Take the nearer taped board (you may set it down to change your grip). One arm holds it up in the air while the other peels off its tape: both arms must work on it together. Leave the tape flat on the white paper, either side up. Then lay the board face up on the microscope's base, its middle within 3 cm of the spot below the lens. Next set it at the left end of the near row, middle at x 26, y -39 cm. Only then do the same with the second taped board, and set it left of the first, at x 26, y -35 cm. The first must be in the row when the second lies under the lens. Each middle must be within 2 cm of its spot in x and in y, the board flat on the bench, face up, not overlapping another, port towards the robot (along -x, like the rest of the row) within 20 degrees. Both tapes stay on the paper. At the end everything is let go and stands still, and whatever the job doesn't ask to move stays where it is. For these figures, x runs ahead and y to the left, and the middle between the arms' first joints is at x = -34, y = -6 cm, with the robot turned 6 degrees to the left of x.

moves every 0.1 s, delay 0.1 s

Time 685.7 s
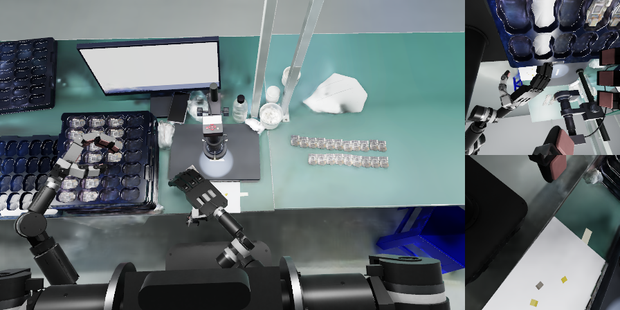C570 R462853316407531482504559581117e551780227 L396785344587460528484423439086e380794230

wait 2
R500494500498499499500
R500488500496499498500
R501486501497499497500
R500486500497498497500
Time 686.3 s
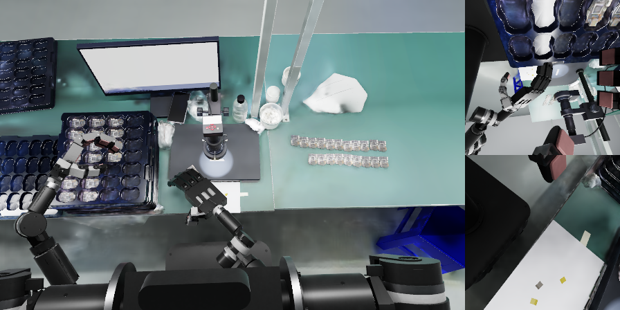C570 R462849315407531480504563578117e554782227 L396785344587460528484423439086e380794230

R500489501498498497500
R502495502
R501499501
hold
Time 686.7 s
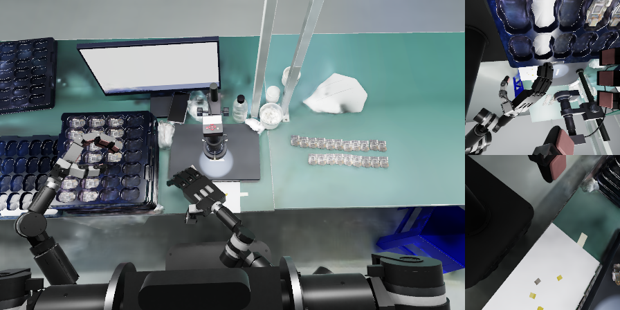C570 R462846315409534477505565576117e560786230 L396785344587460528484423439086e380794230

hold
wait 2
Re500500500
Re501500500
R500499500e501501501
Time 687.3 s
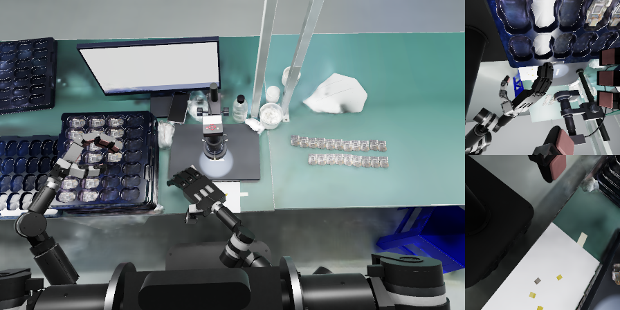C570 R462846315409534477505564576117e560786230 L396785344587460528484423439086e380794230

Re502501501
R501500500499500499500e502501502
R500499500e504502503
R498497500499501500500e503501501
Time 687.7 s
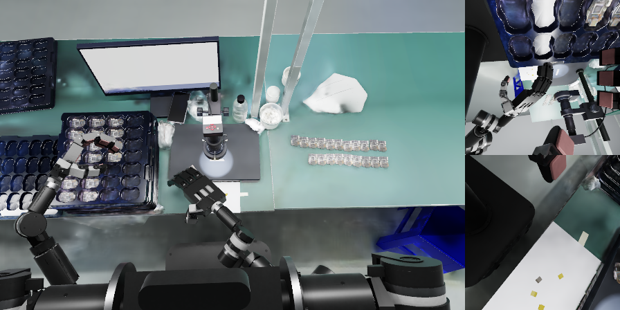C570 R462845315409534477505565576117e561786230 L396785344587460528484423439086e380794230

Re505502502
R502501500e507503504
R503502502500501498500e507504504
R502503501499502498500e507503505
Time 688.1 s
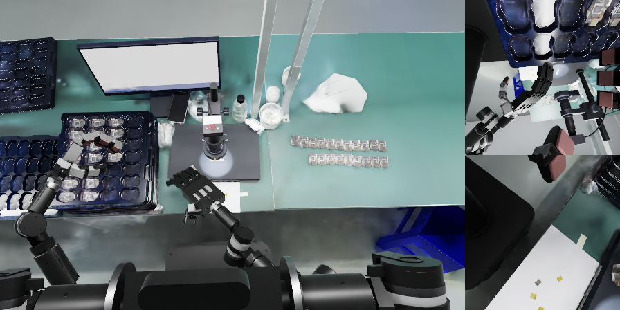C570 R461844315408534478506566575117e562787231 L396785344587460528484423439086e380794230

R502505500e506503504
R500503500500502500500e507503504
R500503501e508504504
R501504502502502499500e504501501
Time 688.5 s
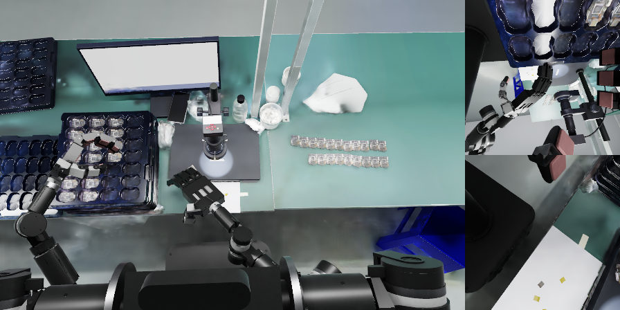C570 R461844315408534480509566574117e564789234 L396785344587460528484423439086e380794230

R501506501e505502502
R500505502502502499500e505502504
R498503501e506503505
R500505501502501500500e507503504
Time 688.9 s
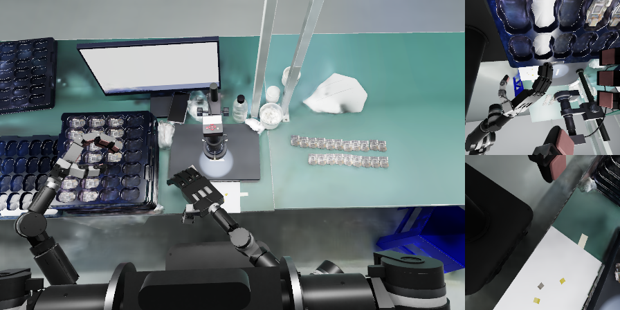C570 R460845315408535483510566575117e566789234 L396785344587460528484423439086e380794230

R498504500502502501500e507503504
R500505502503501500500e506503504
R498503500e506502504
R500504501503501501500e506502503
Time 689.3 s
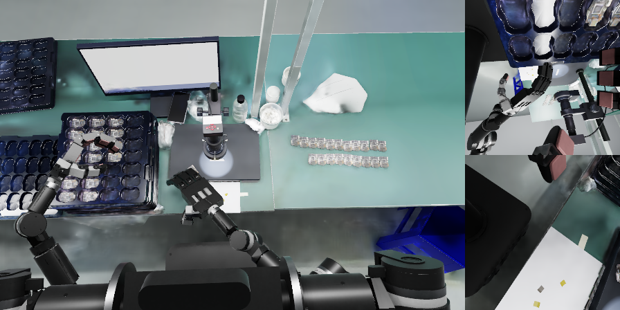C570 R459847315407534484511565576117e568790236 L396785344587460528484423439086e380794230

R498504500e506502503
R500504500e504502503
R499503500501500501500e504502503
R499502500e504502503
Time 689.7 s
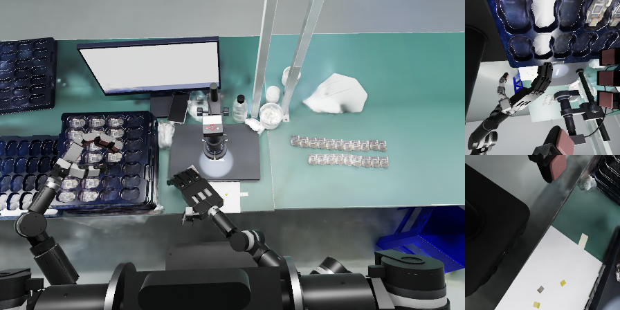C570 R459848315407533485511563577117e569790237 L396785344587460528484423439086e380794230

Re504501502
Re503501501
hold
hold
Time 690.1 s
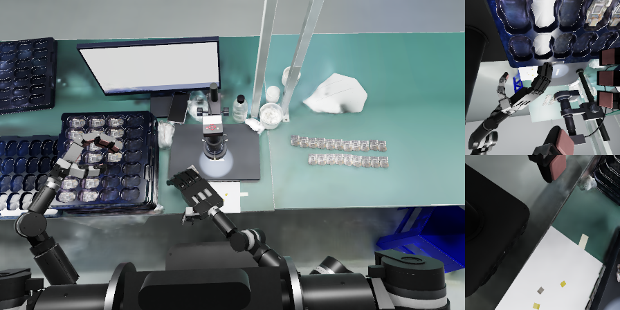C570 R459848315407533485510563577117e569790237 L396785344587460528484423439086e380794230

hold
hold
hold
hold
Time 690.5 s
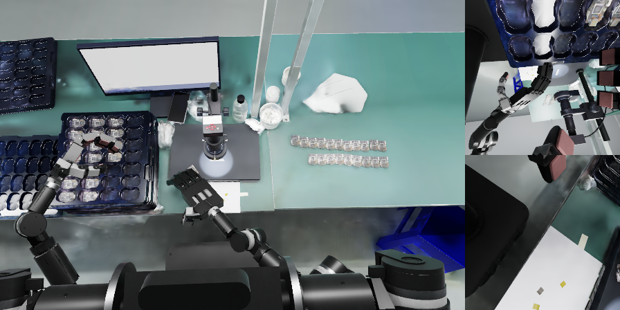C570 R459848315407533486510563577117e570791238 L396785344587460528484423439086e380794230

R499504500502500501500
R499506500503500502500
R500507500
R500506499502500501500
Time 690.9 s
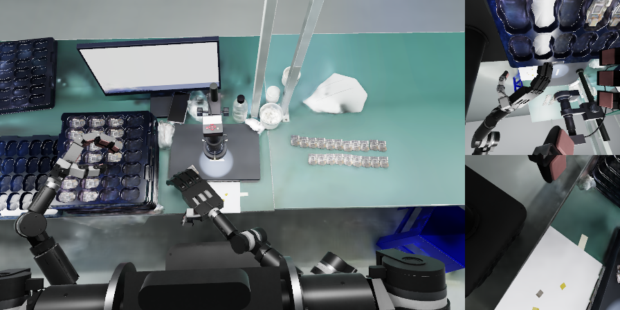C570 R459850315406531487509561578117e572792240 L396785344587460528484423439086e380794230

R500505499
R500506500502500501500
R499504500
R500504499
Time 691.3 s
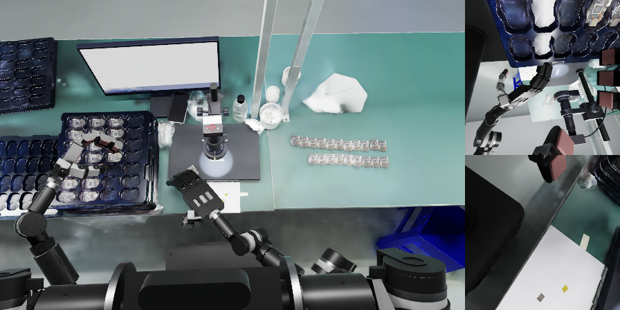C570 R458852315405529488508560580117e573792242 L396785344587460528484423439086e380794230

R500503500501500501500
R499503500
R500503500501500500500
R500502500
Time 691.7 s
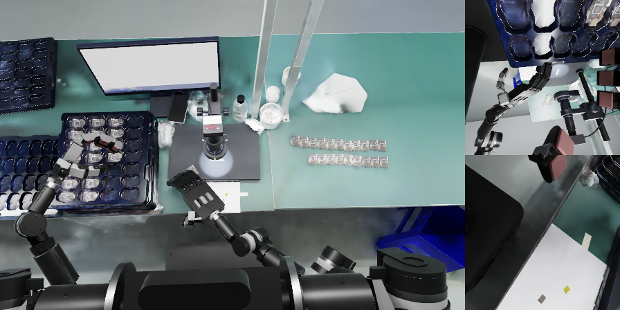C570 R458853315405529488508559581117e574792244 L396785344587460528484423439086e380794230

R499502499501500501500
R499502499
R500503500501500500500
R499502500
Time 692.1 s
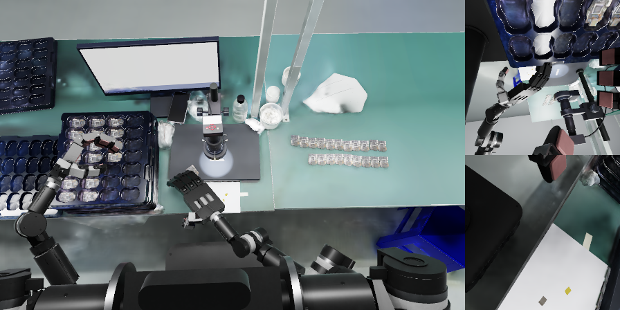C570 R458854315405528489508558581117e574792244 L396785344587460528484423439086e380794230

R499502499501500501500
R499502500
R500503500
R500502500501501500500
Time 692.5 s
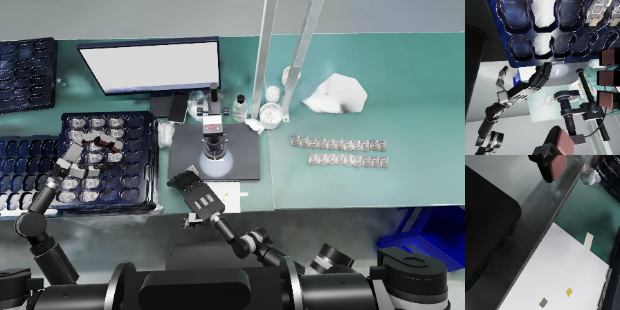C570 R458856314404527489507557582117e574792245 L396785344587460528484423439086e380794230

R499502499
R499501499
hold
hold
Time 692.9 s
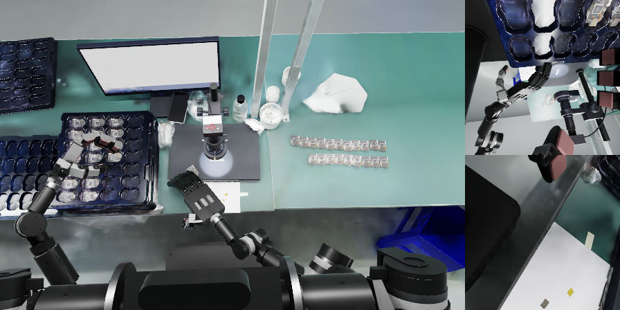C570 R458856314404528490508556582117e573792245 L396785344587460528484423439086e380794230

hold
R500504500500499501500
R501507500
R502506502
R502504502
R503502502
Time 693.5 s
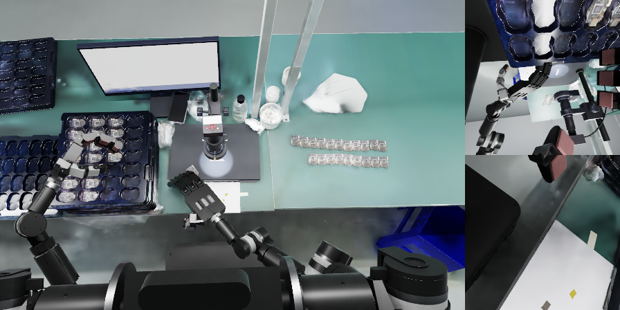C570 R458858315404527490507556582117e573792247 L396785344587460528484423439086e380794230

R504501502
R504501504
R504500506500502500500
R504500506e495499493
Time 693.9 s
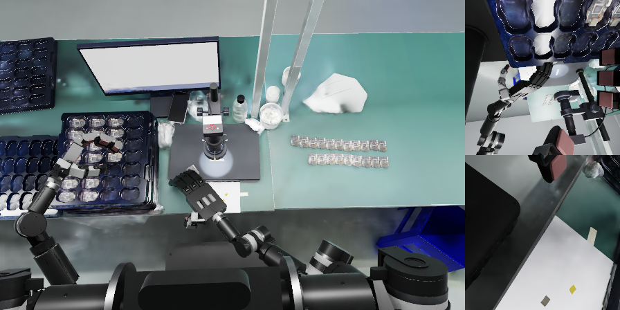C570 R460859316404527490507556582117e574792247 L396785344587460528484423439086e380794230

R503500504500502500500e496499493
R504501505
R502500503500502500500
R502500503
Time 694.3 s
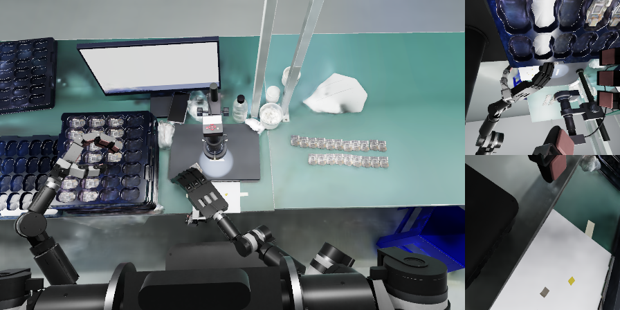C570 R461859319404527493510556582117e573792246 L396785344587460528484423439086e380794230

R501500501
R502500502500501500500
R502500503500502500500
R501500502
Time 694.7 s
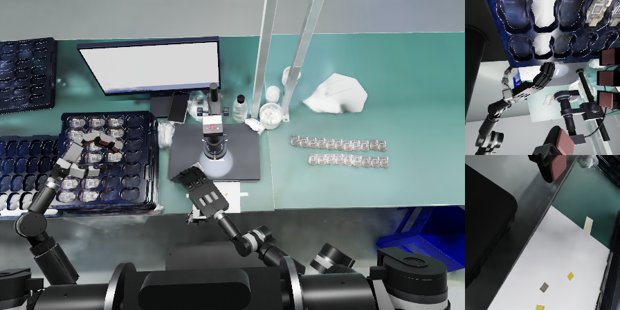C570 R462859320404527495512556582117e573792245 L396785344587460528484423439086e380794230

R501500502
R502500502500501500500
R502500502
R501500501500501500500
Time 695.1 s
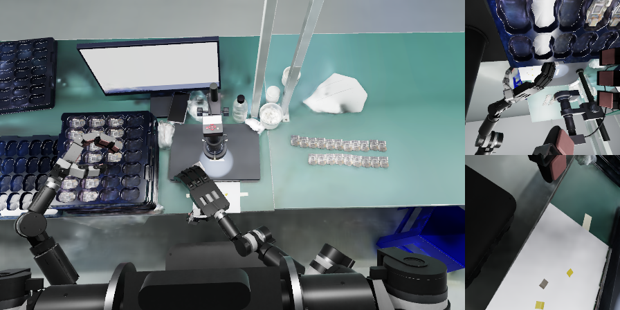C570 R463859320404527496513556582117e572792245 L396785344587460528484423439086e380794230

R501500502
R501500502500501500500
R501500502
R501500501499501501500
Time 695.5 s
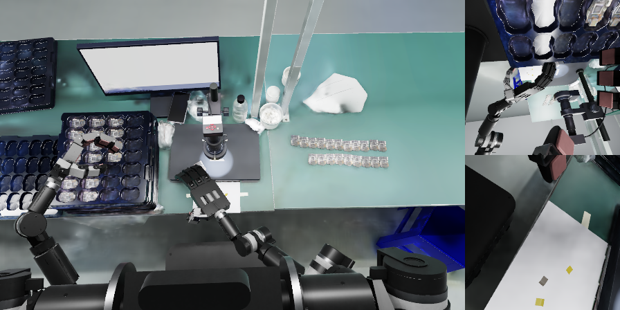C570 R463859321404527498514556582117e572792245 L396785344587460528484423439086e380794230

R501500502
R502500502500501500500
R502500502
hold
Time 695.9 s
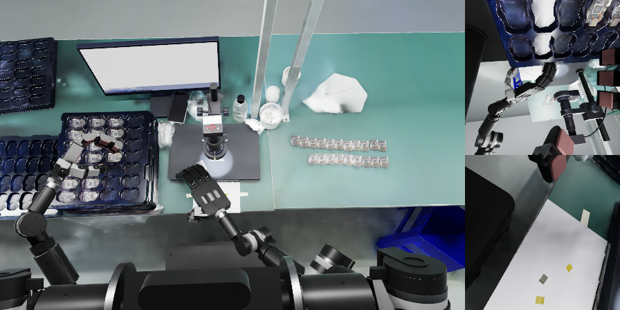C570 R464859322404527499515556582117e572792245 L396785344587460528484423439086e380794230

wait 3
R503500505500503500500
R507499509500505500500
R507499508500505500500
R503500504500503500500
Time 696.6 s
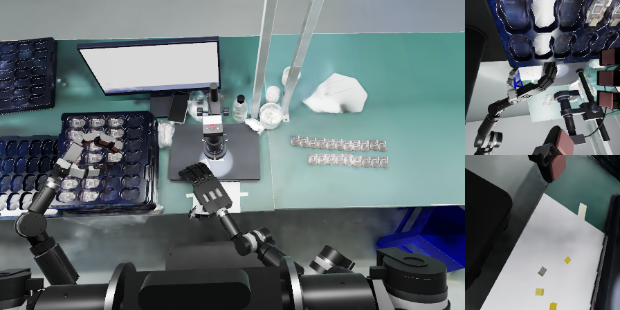C570 R466858325404527504519556581117e571791244 L396785344587460528484423439086e380794230

R502500503499503500500
R505500506500504500500
R505500506500503501500
R505500506500503500500
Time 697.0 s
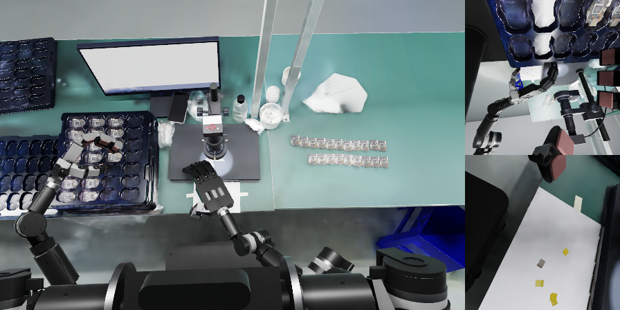C570 R468858327404527509523556580117e569791243 L396785344587460528484423439086e380794230

R504500504
R503500503500502500500
R504500504500503500500
R503500503
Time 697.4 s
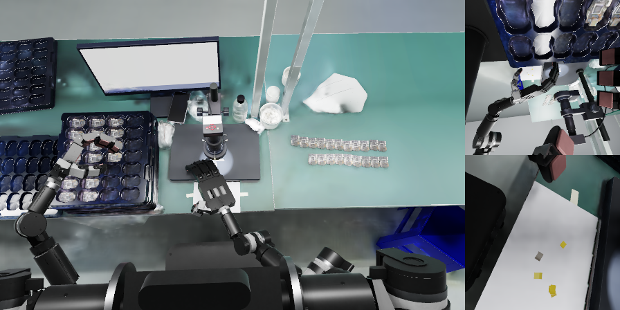C570 R470858330405527512526556579117e569790243 L396785344587460528484423439086e380794230

R503500503500502500500
R503500503500503500500
R502500502
R502500502499501501500
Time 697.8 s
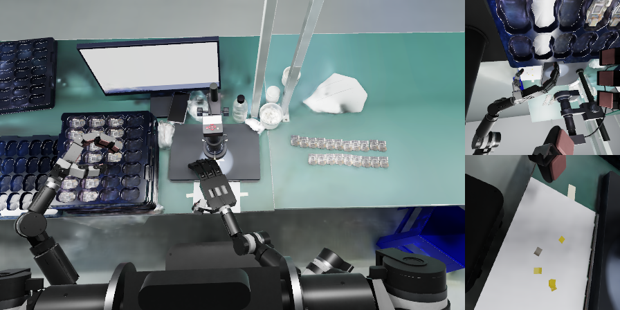C570 R471858331405527516529556578117e568790243 L396785344587460528484423439086e380794230

R502500502500501500500
R502500502
hold
hold
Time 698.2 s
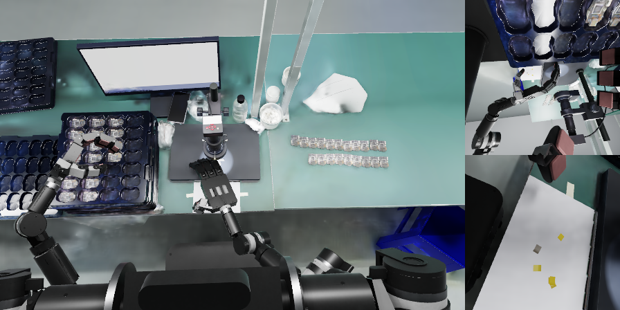C570 R472858332405527517530556578117e567790243 L396785344587460528484423439086e380794230

R499500499
R498500499
R497499499
R497499499
R498499499
R498499499
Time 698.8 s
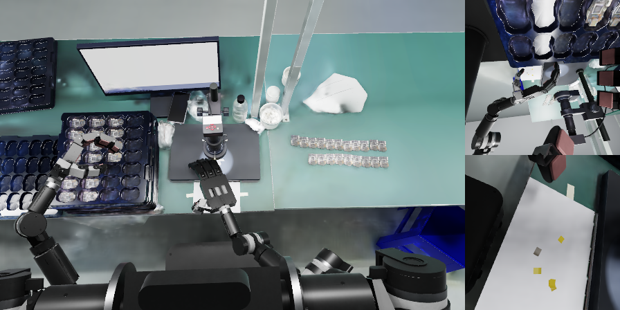C570 R471858331405527517530556578117e567790242 L396785344587460528484423439086e380794230

R497499499
R497499499
R498499499
R498499499
